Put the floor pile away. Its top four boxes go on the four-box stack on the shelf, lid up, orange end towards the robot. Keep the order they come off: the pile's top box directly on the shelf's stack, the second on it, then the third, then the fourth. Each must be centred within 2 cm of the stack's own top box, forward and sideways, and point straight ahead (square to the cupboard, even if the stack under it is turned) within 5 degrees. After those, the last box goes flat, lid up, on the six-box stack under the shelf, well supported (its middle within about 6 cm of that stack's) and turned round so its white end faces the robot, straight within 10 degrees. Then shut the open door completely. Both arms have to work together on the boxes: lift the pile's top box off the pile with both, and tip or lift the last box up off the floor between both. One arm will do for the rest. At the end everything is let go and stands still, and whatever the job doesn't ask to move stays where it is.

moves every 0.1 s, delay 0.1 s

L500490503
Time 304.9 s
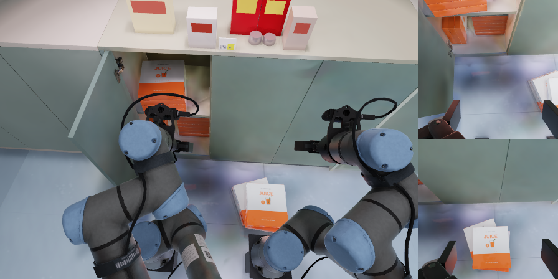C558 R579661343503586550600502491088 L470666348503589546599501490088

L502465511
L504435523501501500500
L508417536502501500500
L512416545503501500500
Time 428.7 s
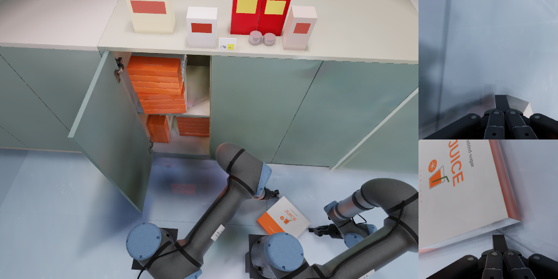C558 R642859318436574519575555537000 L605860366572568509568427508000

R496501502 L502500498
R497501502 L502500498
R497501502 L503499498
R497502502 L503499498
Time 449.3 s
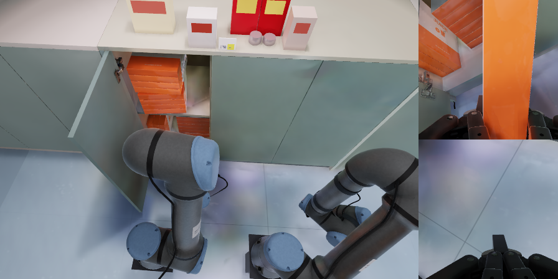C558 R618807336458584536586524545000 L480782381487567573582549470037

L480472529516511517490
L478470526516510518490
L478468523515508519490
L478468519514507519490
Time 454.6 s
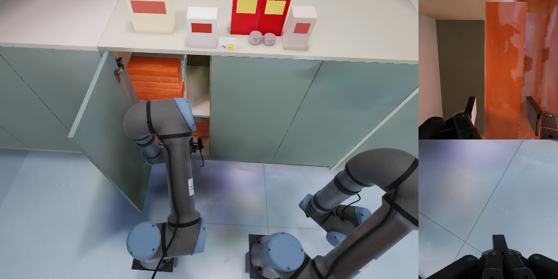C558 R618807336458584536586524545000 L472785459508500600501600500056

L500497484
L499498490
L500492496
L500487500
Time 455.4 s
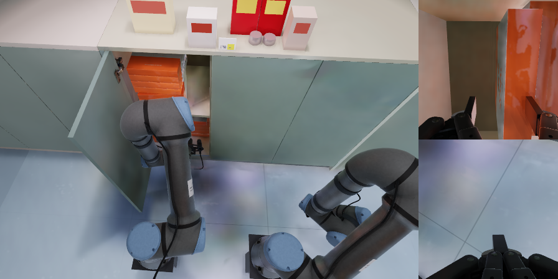C558 R618807336458584536586524545000 L472779454508500600501600500056

L501496512
L501498517
L501499516
L500500514
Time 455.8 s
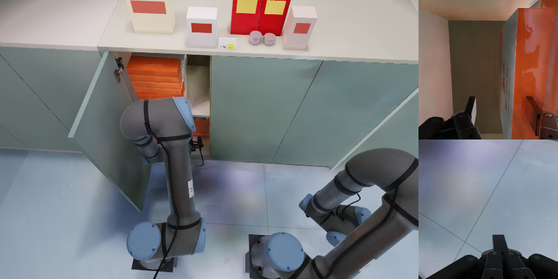C558 R618807336458584536586524545000 L472778458508500600501600500056

L501500513
L501500512
L501500511
L500500510
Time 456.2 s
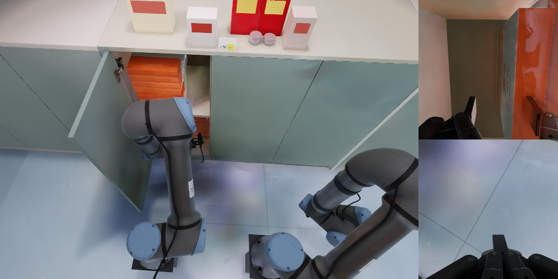C558 R618807336458584536586524545000 L472777463508500600501600500056

L500500508
L501500506
L501501505
L501501503
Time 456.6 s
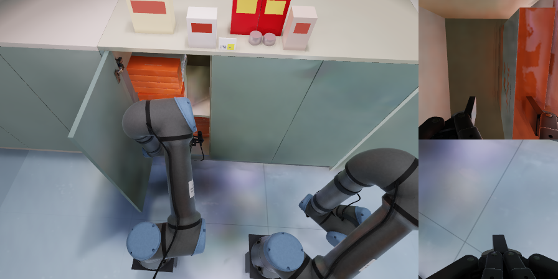C558 R618807336458584536586524545000 L473777466508500600501600500056

hold
L500496495500500500460
L500492491500500500460
L499488488500500500460
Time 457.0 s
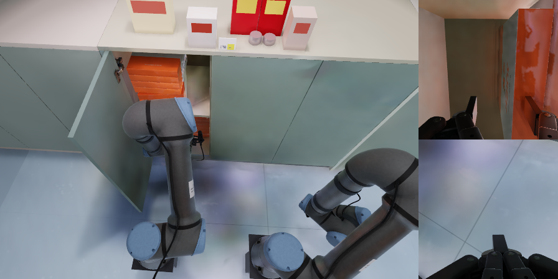C558 R618807336458584536586524545000 L473777465508500600501600500046

L499487489500500500462
L499491493500500500478
L500495497500500500487
hold
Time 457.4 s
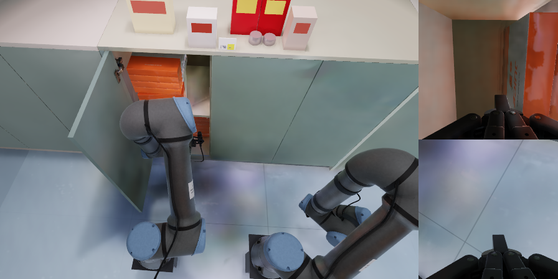C558 R618807336458584536586524545000 L472773462508500600501600500000

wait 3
L502497497499500498500
L509493489497499494500
L518487476493497488500
L527482461489496483500
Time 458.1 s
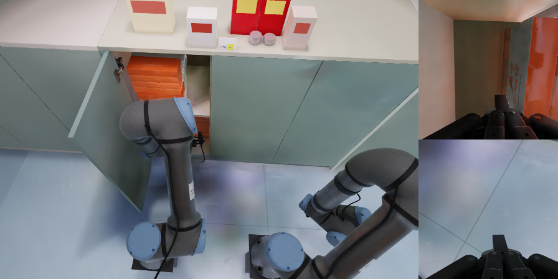C558 R618807336458584536586524545000 L474772459507503600506600497000

L531479445486494479500
L532478429484492477500
L529479414483489477500
L522480401483488478500
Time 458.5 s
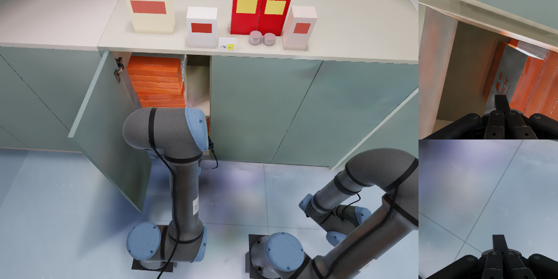C558 R618807336458584536586524545000 L484765437502521598532593480000

L513482392483486480500
L502485389485485483500
L493487392487485487500
L486490401490487490500
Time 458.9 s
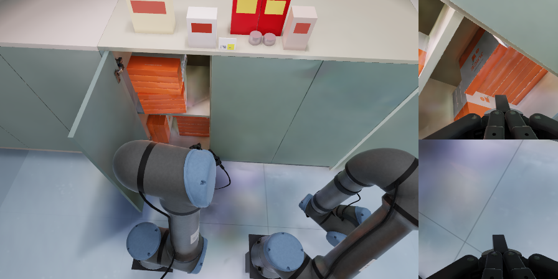C558 R618807336458584536586524545000 L487759398492542590557576469000

L483492417493489493500
L484495438495491495500
L489497462497494498500
L495499483499497499500
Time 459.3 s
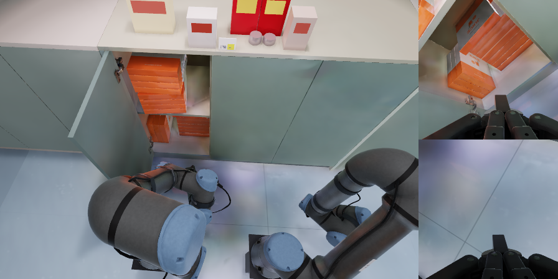C558 R618807336458584536586524545000 L480756369484552584567568471000

L499500496
hold
hold
hold
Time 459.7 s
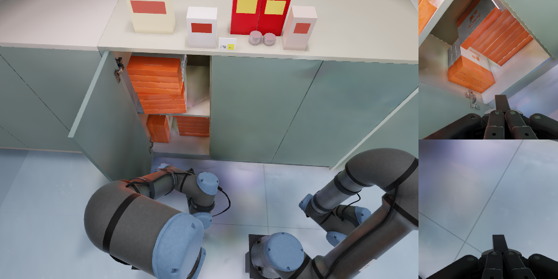C558 R618807336458584536586524545000 L479756367483552584568568472000

L500499503
L500493513500499498500
L499485527500497495500
L497475543501495492500
L493465555501493490500
L486453564502492489500
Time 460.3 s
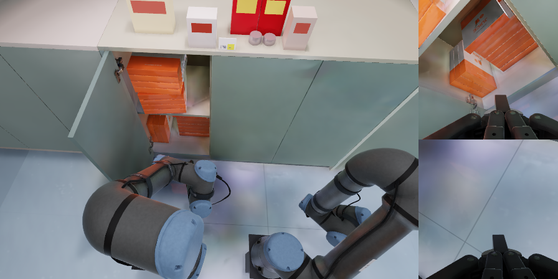C558 R618807336458584536586524545000 L479750378483553583573563475000

L476440569503491488500
L464428570504490486500
L453416567504489485500
L443404560505488484500
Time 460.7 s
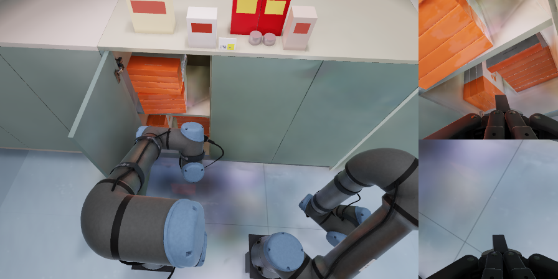C558 R618807336458584536586524545000 L470727403482554582585551486000

L435394549507488485500
L429387534508488485500
L427381518508488485500
L430379501508488486500
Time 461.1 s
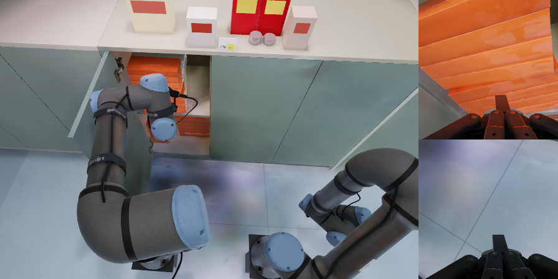C558 R618807336458584536586524545000 L447688421480551583594533502000

L437380486509489487500
L447384473510490488500
L458391464510490489500
L470400459509490490500
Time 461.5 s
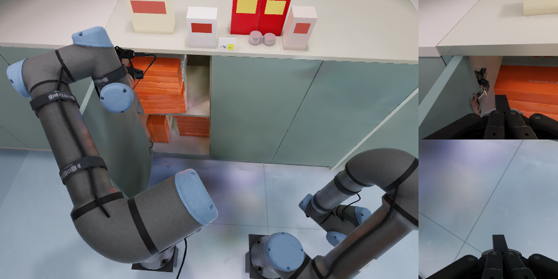C558 R618807336458584536586524545000 L424644416477546586597515518000

L481412457508491492500
L491424459508493493500
L499437464507494495500
L504450471506495496500
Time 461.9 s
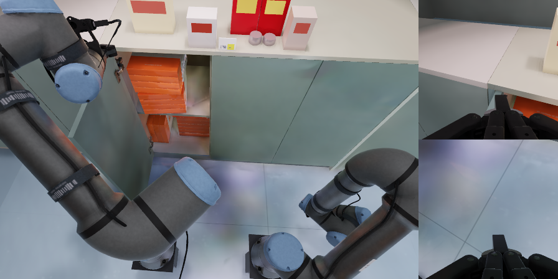C558 R618807336458584536586524545000 L417613401472540587595502530000

L505464478504496497500
L503479486503498498500
L501491494
L501498499
